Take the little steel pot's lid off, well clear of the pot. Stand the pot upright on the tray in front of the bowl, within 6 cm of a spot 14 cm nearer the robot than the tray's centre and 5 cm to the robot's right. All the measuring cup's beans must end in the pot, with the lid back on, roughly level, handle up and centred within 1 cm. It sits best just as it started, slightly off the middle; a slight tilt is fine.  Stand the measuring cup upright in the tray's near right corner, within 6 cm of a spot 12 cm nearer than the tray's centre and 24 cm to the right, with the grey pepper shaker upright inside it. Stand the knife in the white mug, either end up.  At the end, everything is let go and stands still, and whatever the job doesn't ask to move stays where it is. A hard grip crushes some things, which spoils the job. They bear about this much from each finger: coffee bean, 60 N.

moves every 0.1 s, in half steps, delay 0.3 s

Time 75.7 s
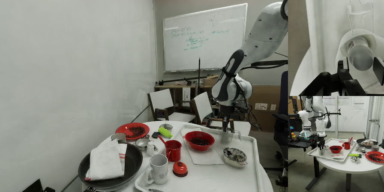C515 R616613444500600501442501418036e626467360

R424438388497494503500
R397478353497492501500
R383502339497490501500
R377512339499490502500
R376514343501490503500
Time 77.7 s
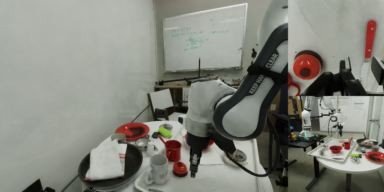C515 R536608356491600503460499408031e613459323

R480528501
R486514503
R491506501
R494506500
R496508500
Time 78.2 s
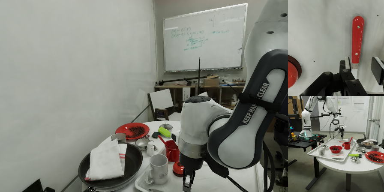C515 R530619351492600504460500409031e603468322

R497508501
R497508501
R500506500
hold
hold
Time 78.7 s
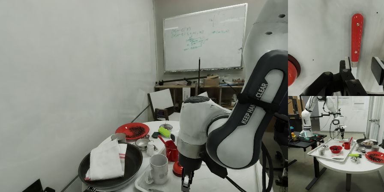C515 R529619351492600504459500409031e603468322

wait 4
R500516500
R502536501
R499556502
R496568505500498500500
R493562506
